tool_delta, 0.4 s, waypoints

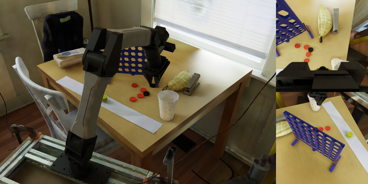R 66 594 883, 22 92 32, 81 1 -58, 28. Camera 726, 0 59 81, 100 0 0

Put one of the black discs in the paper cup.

R503575462493498515484
